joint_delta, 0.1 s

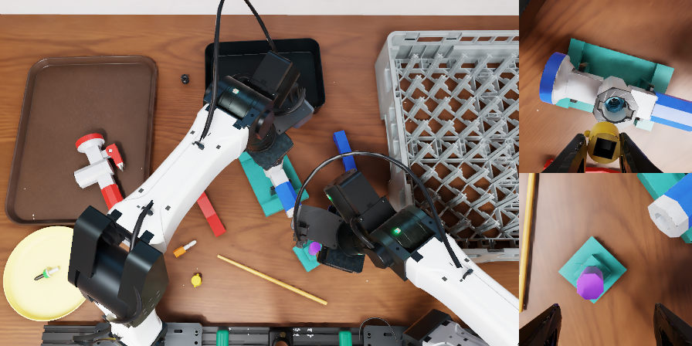R joints 38 70 45 -48 -10 -37, 180 -78 110, 12 31 -94, 97 -24 5, 56. L joints -32 106 93 -64 4 16, 340 29 166, 18 -18 -97, -75 -66 -2, 19. Camera 29 38 898, 34 1 -94, 1 -100 0

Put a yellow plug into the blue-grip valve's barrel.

R503505481511481498501 L493508505510503507493
